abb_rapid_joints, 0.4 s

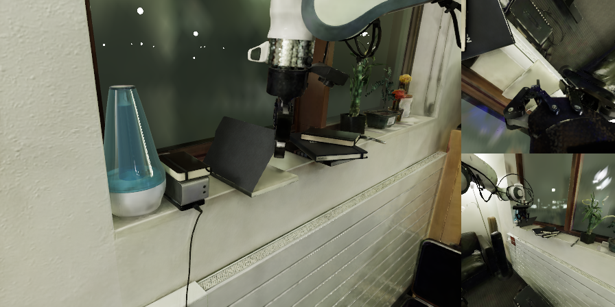R joints -1 36 24 -70 -16 108 -19, 718 201 86, 6 0 -100, -68 73 -4, 54. Camera 317 683 278, 72 -62 -31, -65 -76 0
MoveAbsJ [-0.6,36.3,24.3,-69.8,-15.8,107.7,-18.6], vmax, fine, tool0;
g_MoveTo 54.0;

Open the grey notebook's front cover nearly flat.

MoveAbsJ [-2.5,32.1,25.1,-76.1,-13.4,110.2,-17.5], vmax, fine, tool0;
g_MoveTo 53.3;
